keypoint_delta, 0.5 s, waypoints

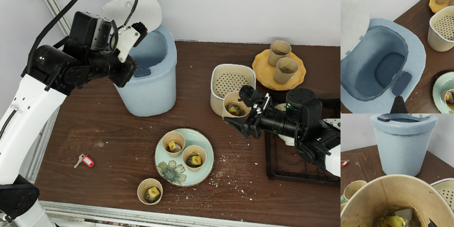R 131 651 343, -79 35 49, 52 -1 85, 65. L -135 537 430, 37 72 58, 71 18 -68, 0. Camera 862, -6 89 46, 100 7 0

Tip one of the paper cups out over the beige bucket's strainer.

R503498504504499509504503498 L498500501500500500500500500
